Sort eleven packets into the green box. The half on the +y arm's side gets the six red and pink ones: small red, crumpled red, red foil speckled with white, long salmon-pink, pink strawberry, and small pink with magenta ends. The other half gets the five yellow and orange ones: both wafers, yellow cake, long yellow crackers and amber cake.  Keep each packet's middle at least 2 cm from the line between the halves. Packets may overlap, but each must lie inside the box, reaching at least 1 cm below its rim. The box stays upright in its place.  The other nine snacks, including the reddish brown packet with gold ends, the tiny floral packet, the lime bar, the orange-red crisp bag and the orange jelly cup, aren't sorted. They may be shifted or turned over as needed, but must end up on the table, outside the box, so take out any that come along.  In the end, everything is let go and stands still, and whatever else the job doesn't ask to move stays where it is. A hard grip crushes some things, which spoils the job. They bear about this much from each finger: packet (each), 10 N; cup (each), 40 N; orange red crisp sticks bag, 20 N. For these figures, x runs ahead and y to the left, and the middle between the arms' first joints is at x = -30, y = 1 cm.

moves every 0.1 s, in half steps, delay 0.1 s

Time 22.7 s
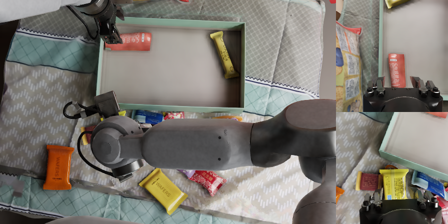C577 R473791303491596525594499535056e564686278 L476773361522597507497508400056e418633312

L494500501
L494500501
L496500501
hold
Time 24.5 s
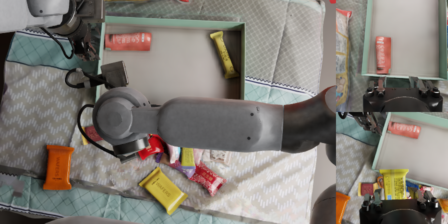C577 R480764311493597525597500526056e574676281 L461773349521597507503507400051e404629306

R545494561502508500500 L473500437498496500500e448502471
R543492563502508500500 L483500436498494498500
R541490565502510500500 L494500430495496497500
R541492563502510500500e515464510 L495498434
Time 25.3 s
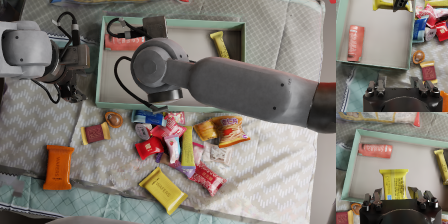C577 R497764332497596526599499515056e582667282 L456773324520598507510505401051e390628298

R543496563502510500500 L540498438498496498500
R541498563502508500500 L544500439498496498500
R543506563504508499500 L549500443497496496500e527502519
R543510563504510499500e497480510 L551500445e538498525
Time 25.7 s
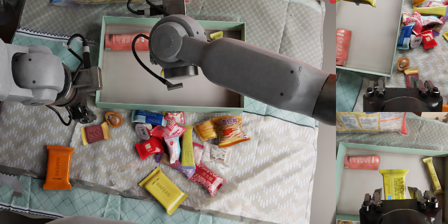C577 R506766343498596526600499509056e583666282 L463773313521598507514504401051e390630298

R540524555502510500500e491484511 L548500449496500501500
R536530554502510500500 L548500449496496501500
R528540543502508500500 L554500450
R525552533502508500500 L555500448498498498500e550508527
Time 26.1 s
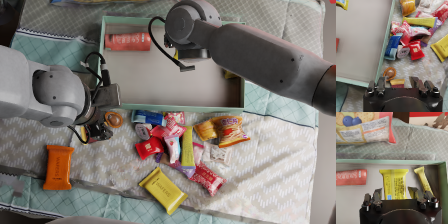C577 R513771354500596528600500502056e581665283 L472773304520598507517503402051e396632303

R516560514500508498500 L552504452498498498500e561502532
R509552509500506498500 L539508462498500500500
R501540506500504500500 L530508472
R503522504 L520504481
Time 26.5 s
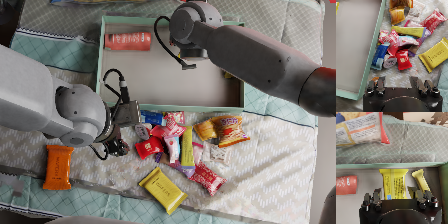C577 R516782357502596528600499497056e577669283 L481774296520598506519502402051e405634307

R500518502 L516508488498498498500e539492517
R496520503e489498508 L515514490e547492518
R498522498e487498508 L510514497
R501514504 L508514497
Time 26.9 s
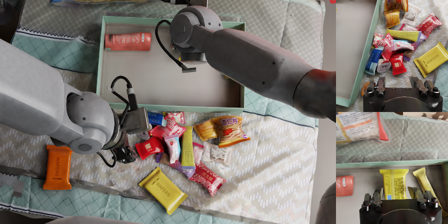C577 R517787357502596528600499497056e575671284 L484775293521598505520501402051e411634309

R499506510 L509512493
R497510506 L511512494e527500508
R496514501 L514510496500498498500e532498510
R496514499 L508510499
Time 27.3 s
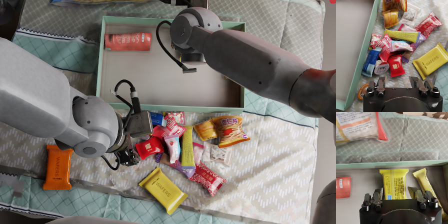C577 R517789358502596528600499496056e574671284 L486778292521598505521501402051e415635311

R496508501 L502506502
R496502501 L502504500
hold
hold
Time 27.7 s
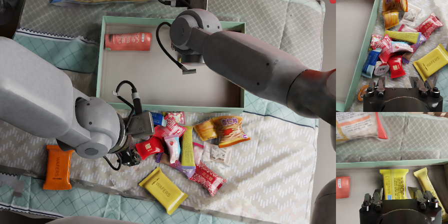C577 R517791358502596528600499496056e573672284 L486778292521598506521501402051e416636311

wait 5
R498500498500500500514 L503516495500486500500
R498500498500500500512 L505534493500472500500
R498496498500500500508 L511550492498478500500
R500490500 L514558500498490500500
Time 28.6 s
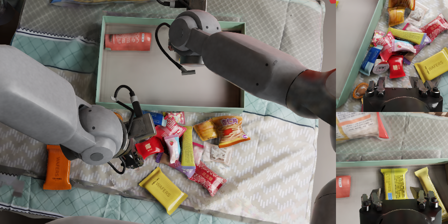C577 R516791357502596528600499497066e573672284 L487783291520598508533501405051e417641311

R501464494 L513546506
R505444491 L509528505
R498440502 L506516503e497520496
R494448503 L506506501500500498495e493514495
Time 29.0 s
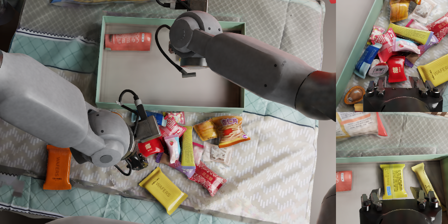C577 R517786354503596527600498496066e577670283 L488792292519598508535501406051e420649311

R498456502 L502500500500498500495
R503460506 L501498504502498500495
R503466508 L502498500500500500495
R501472508 L502500498500500500495
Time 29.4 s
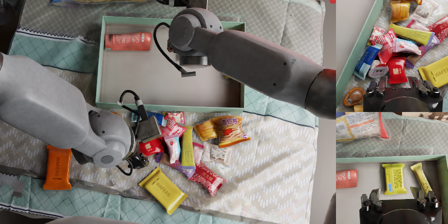C577 R516779352502596527600499497066e580667283 L489792292519598509536501407045e419650310

R501474508 L502498500500500498495
R503472508e507476507 L502498500500500498495
R505472509e509474507 L500500500500500500495
R505474509 L500500500500500500495
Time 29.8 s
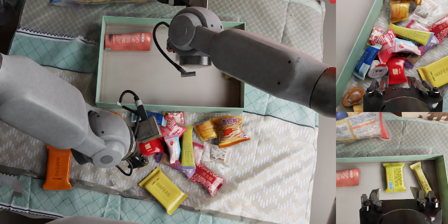C577 R516776351502596527600499497066e581665283 L489792292520598509536501407040e419650310

R505482507 L500500500500500500495
R503486510 L500500500500500500508
R504488512
R504488512
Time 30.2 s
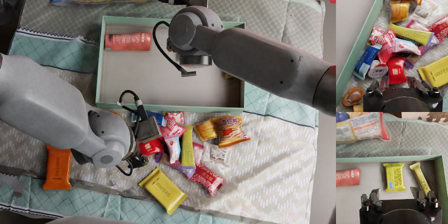C577 R516774351502596527600499497066e582663284 L489792292520598509536501407039e419650310

R503492508
R503496506
R501498504
hold
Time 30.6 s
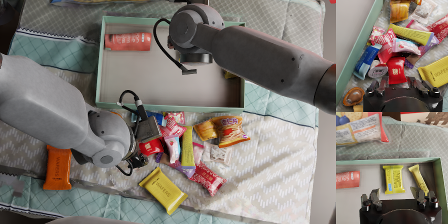C577 R516773352502596528600499497066e582663284 L489792292520598509536501407039e419650310

hold
L493488495
L484478488
L486454498
L491436509
L498446516
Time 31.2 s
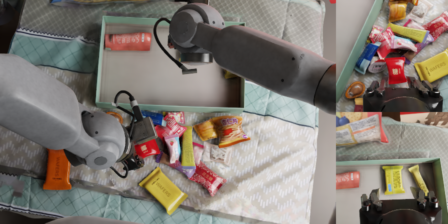C577 R516773352502596528600499496066e582663284 L486786291520598508536501407039e416645310

R503500479500496502495 L496462531502506500500
R507500461499494504495 L492468545500512500500
R510502442499492504494 L489472564502512500500
R505502435499488504494 L484480573502510502500
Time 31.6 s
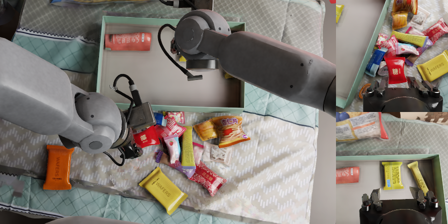C577 R518773348500596528600501499063e586662282 L486777296521598506530500405039e413636310

R502504427499488504494 L481488571502510502500
R502504427499488504494 L484492575502510502500
R498508424497488506494 L482498573502510502500e519468504
R497510422497488505494 L484498577504512501500e523470505
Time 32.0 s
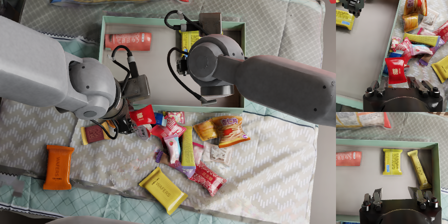C577 R519772336494596529600504507056e595660276 L484775309521598504522499402039e413629310

R495510420497488505494 L484500573502512502500
R491508418495488507494 L484500575502510502500
R491510420495490505494 L484502575502510502500
R489510423497490505494 L486504573502510500500
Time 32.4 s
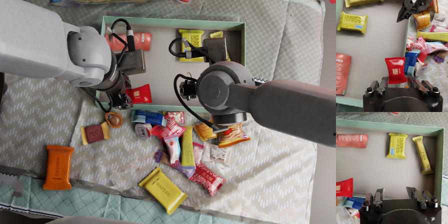C577 R518772323489596527599507515048e601659270 L482775322521598502513500401039e417626311

R483508422497488505494e522516467 L484508573502512500500
R485508419495488505495e522518467 L484510573502512502500
R477506422495490507500 L483518569502510502500
R476506427497490505500 L485524565502510502500
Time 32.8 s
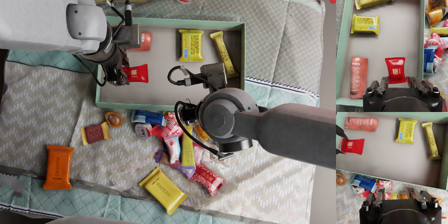C577 R516772310484595525597510522042e605661265 L480776335522597501504500400039e421626312

R483506448496492503500 L487518540502506502500
R486510454496494503500 L492522531502504502500e500530502
R486512456496494503500 L491530525500506500500e500540502
R481514448494494503500 L494532527500504500500
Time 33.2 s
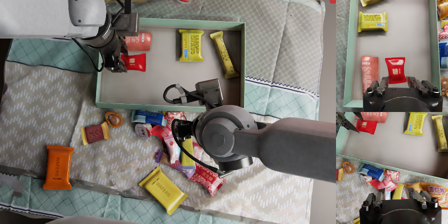C577 R512772302481595524595513527041e606662263 L478781343522598500498501400039e423631313

R489510467e502516486 L495518519
R491514475498496502500e500518488 L499516508
R491520479 L497520505
R493522481496496501500 L496522503e496526499
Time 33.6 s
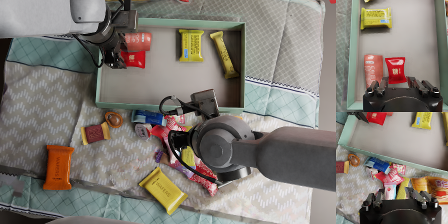C577 R510774298478595523594514530041e606664262 L477785346522598500497501400039e424636313

R493520481 L498518502e492524497
R494518485498498500500 L498516502
R493520481 L497516505
R496520482498498502500 L497516505
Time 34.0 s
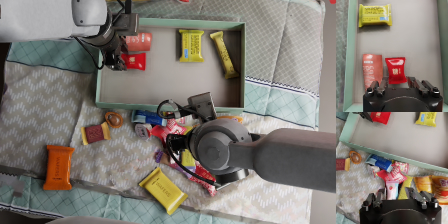C577 R508776297478595522594515531041e605665262 L477788346521598500496501400039e424640313

R496516482 L500512502
R500512486 L502506500
R500508488
R500508488
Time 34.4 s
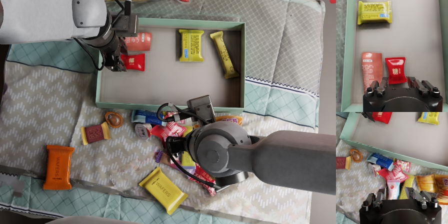C577 R508778296477595522593516532041e605666262 L477790347521598500497501400039e424641313

R500508488
R500508488
R499504492
R499502496
hold
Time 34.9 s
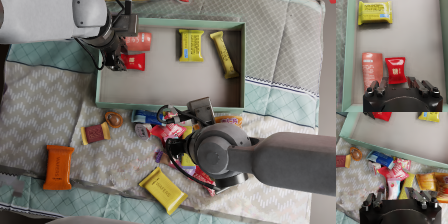C577 R508778295477595521593516532041e605667262 L477790347521598500497501400039e424641313

hold
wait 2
R494522501500502500500 L500500500500500500514
R486544502500506500500 L500500500500500500512
R486556504 L498496500500500500508
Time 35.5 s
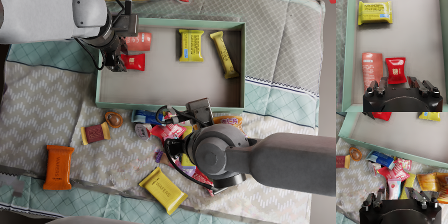C577 R507781295477595522594516531041e604668262 L477790347521598500497501400046e424641313

R489556510 L498492500
R495542511 L492468501
R499526506 L486450502
R499516506 L486450504e465466495
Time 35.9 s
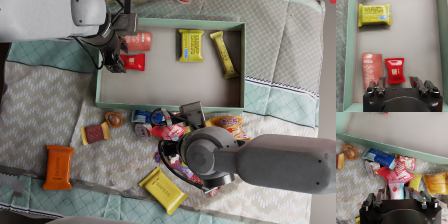C577 R504791296477595521594516530041e599674264 L477786347522598500496501400051e423639312

R499508504500500500495e497512492 L488462500e469476494
R500502500500500500495e501508492 L496468499
R502500500500500500495 L496472501
R502500502500500500495 L494476501
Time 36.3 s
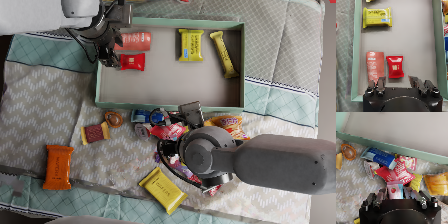C577 R504792296477595521594516530037e598676263 L475779347521598500496501400051e418633312

R502500502500500500495 L494480499
R502500502500500500495 L494482501
R502500502500500500508 L492484499
L492484499
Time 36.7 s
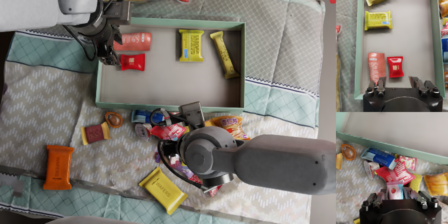C577 R504792296477595521594516530034e598676263 L475775347522598500496501400051e417630311

L492486499
L494492499
L494498501
L494500499
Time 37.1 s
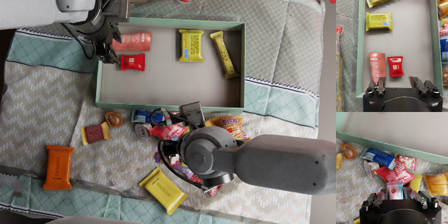C577 R504792296477595521594516530034e598676263 L474773347522598500496501400051e416628311

L494500499
L494500501
L494500501
L496500501
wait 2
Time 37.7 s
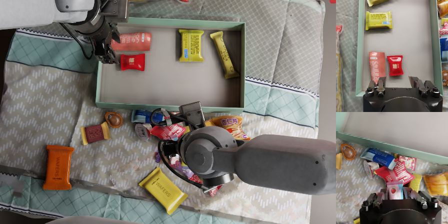C577 R504792296477595521594516530034e598675263 L474773347521598500496501400051e416628311

hold
R495488507500500500507 L489500481500490500524
R490476514 L481500462500478500524
R489448520 L479500446498474500516
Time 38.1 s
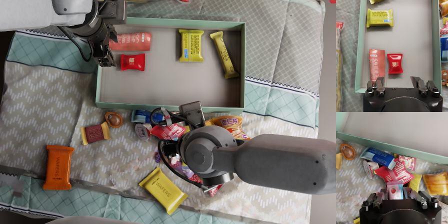C577 R504792297477595521594516529034e599675263 L471773345521598502502502400065e413628310

R488428518 L482498442498472498500
R492448513 L493496461500482498500
R491462525502502500500 L490498457498482498500
R493462539501506496500 L485496450500472498500
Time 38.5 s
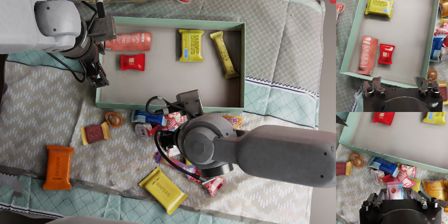C577 R503782300478595521594516529034e600671265 L467773336520598506520501402074e404628306

R486460558506506497500e484500516 L475500439498468500500
R484470559506504497500e482504517 L479500432498468498500e465498481
R489484556503506495500 L481500434498468498500e469496482
R487488554504506497500 L473500433498470500500
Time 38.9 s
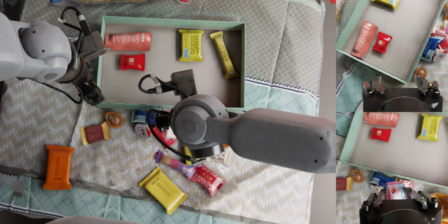C577 R501776310481595524596512526034e597671268 L462773326518598510543502410074e395628301

R491488564506508497500 L475500437498470500500
R493492564503508495500 L477500433496468499500
R491494564503508495500 L479498436498468498500
R491494566505508495500 L477500437498468500500e468510474
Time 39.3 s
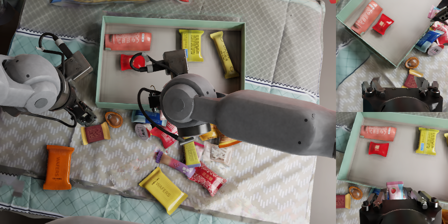C577 R499774321485595527597509521034e591672273 L455773314514598514563502423074e386630296

R490498562505506495500 L479500434498470498500e470514474
R490498562503506495500 L475502435498470500500
R493500564503508495500 L472502431498468500500
R493502566505508495500 L477502433498468498500
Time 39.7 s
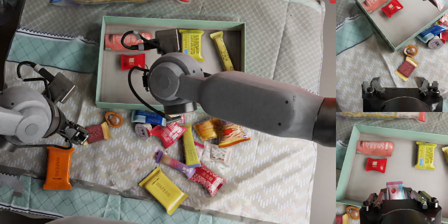C577 R497775333490595530598506517034e584672278 L450773303510598517580502440074e380632290

R494508561503508495500 L474502431496468499500
R494510559503508495500 L473502433496468501500
R492516560503508495500 L473504435498468500500e466528456
R491522556503508495500 L473508435498468500500e465530454
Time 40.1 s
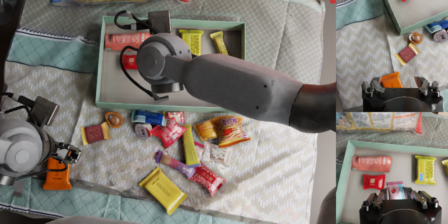C577 R495777345494594533599502511034e575673282 L444773291506598519592502461074e373636283

R499514534502506498500 L486506459498480498500
R501524520502504498500 L492514469498484498500
R498534514 L488520473500478500500
R493538507500504498500 L483524466496480501500
